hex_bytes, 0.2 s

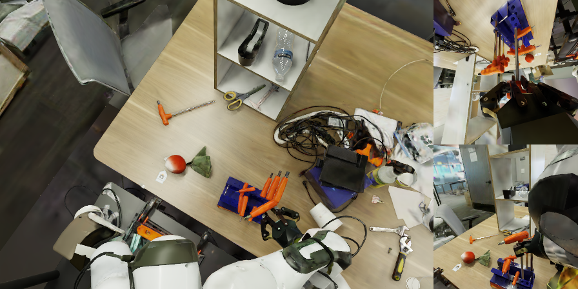R 167 1076 71, -42 57 70, -87 -3 -50, 17. Camera 1345, 1 97 26, 100 -1 0

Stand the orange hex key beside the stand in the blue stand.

8187FF80E800800800FFF
